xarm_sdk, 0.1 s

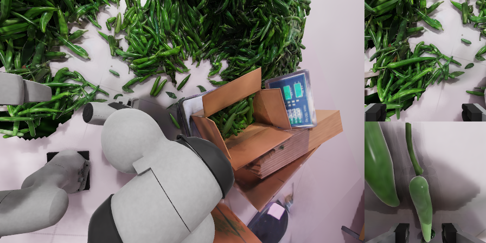R 235 -109 32, -13 -58 -80, 98 -17 -4, 33. L 326 208 310, -2 -1 -100, -2 -100 1, 78. Camera 307 -121 826, -11 -28 -96, 4 -96 27
right.set_servo_cartesian([234.7, -109.0, 32.1, -177.5, 36.6, 81.8])
right.set_gripper_position(360)
left.set_servo_cartesian([325.9, 207.9, 309.6, 179.5, 1.0, -1.4])
left.set_gripper_position(850)

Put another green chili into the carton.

right.set_servo_cartesian([233.1, -118.5, 17.0, -177.7, 36.5, 81.7])
right.set_gripper_position(355)
